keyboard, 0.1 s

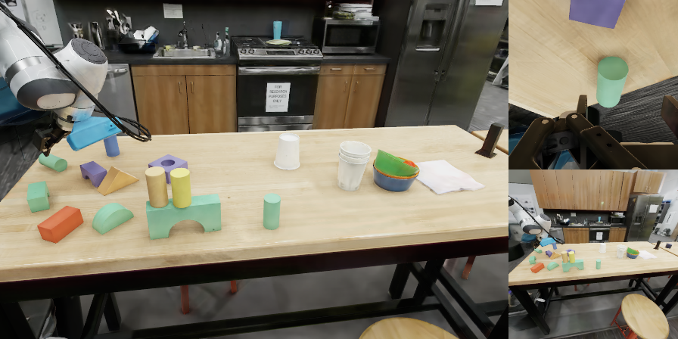R -507 403 796, -54 79 30, -49 -1 -87, 71. Camera 487, 1 50 87, 100 -3 0

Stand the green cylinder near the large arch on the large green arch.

> a4 f6 w2
